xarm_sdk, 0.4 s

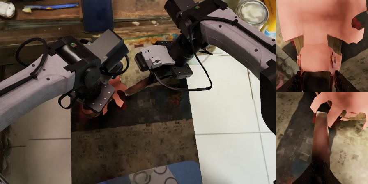R 296 -24 70, -32 56 -77, 90 44 -6, 9. L 237 126 88, 3 5 -100, -54 -84 -6, 39. Camera 0 -3 860, 31 2 -95, 0 -100 -2
right.set_servo_cartesian([295.9, -24.4, 69.7, -175.7, -39.8, 113.3])
right.set_gripper_position(82)
left.set_servo_cartesian([236.7, 126.5, 87.6, -176.8, 0.2, -32.5])
left.set_gripper_position(352)

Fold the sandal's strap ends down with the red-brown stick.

right.set_servo_cartesian([315.9, -26.5, 58.9, -179.5, -38.5, 114.8])
right.set_gripper_position(0)
left.set_servo_cartesian([232.4, 121.6, 87.8, -180.1, 0.8, -37.7])
left.set_gripper_position(0)
